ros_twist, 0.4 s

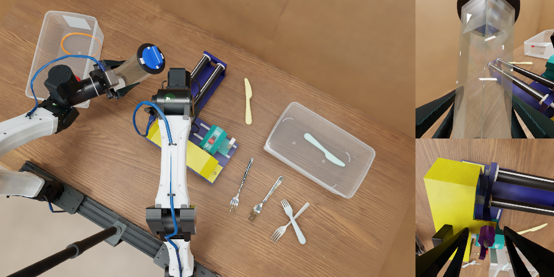R 379 -39 158, -1 -2 -100, 100 9 -1, 60. L 438 173 190, 82 -54 -20, -58 -76 -29, 65. Camera 271 -180 959, 14 8 -99, 49 -87 0

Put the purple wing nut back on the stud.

right_twist: {linear: {x: 0.000, y: 0.000, z: 0.002}, angular: {x: 0.01, y: 0.01, z: -0.01}}
right_gripper: {position: 0.045}
left_twist: {linear: {x: 0.000, y: 0.000, z: 0.000}, angular: {x: 0.00, y: 0.00, z: 0.00}}
left_gripper: {position: 0.024}
